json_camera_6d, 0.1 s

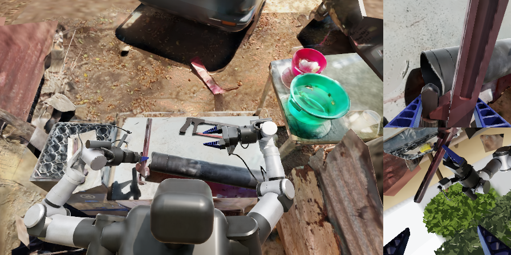R 63 53 969, -98 15 13, -1 61 -79, 79. L -249 151 1064, 58 7 81, 81 10 -58, 56. Camera 1208, 0 -45 -89
{"right": {"position": [0.063, 0.053, 0.969], "rotation": [0.195, 0.779, 0.597, -0.010, 0.610, -0.793], "gripper": 0.079}, "left": {"position": [-0.249, 0.151, 1.064], "rotation": [0.122, -0.993, 0.003, 0.809, 0.098, -0.580], "gripper": 0.056}}

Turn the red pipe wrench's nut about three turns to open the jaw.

{"right": {"position": [0.064, 0.052, 0.968], "rotation": [0.195, 0.779, 0.597, -0.010, 0.610, -0.793], "gripper": 0.078}, "left": {"position": [-0.272, 0.163, 1.080], "rotation": [0.113, -0.992, 0.059, 0.871, 0.070, -0.487], "gripper": 0.040}}
